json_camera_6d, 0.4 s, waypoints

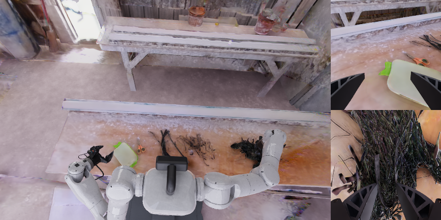R 652 293 1294, -3 53 85, -19 83 -52, 30. L -384 262 1172, 36 -29 89, 90 38 -24, 90. Camera 1290, 2 -53 -85
{"right": {"position": [0.652, 0.293, 1.294], "rotation": [0.981, 0.175, -0.080, -0.191, 0.830, -0.525], "gripper": 0.030}, "left": {"position": [-0.384, 0.262, 1.172], "rotation": [0.264, -0.880, -0.394, 0.896, 0.375, -0.237], "gripper": 0.090}}

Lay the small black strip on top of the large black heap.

{"right": {"position": [0.652, 0.294, 1.294], "rotation": [0.981, 0.174, -0.081, -0.190, 0.828, -0.528], "gripper": 0.046}, "left": {"position": [-0.384, 0.262, 1.172], "rotation": [0.264, -0.880, -0.394, 0.896, 0.375, -0.237], "gripper": 0.090}}
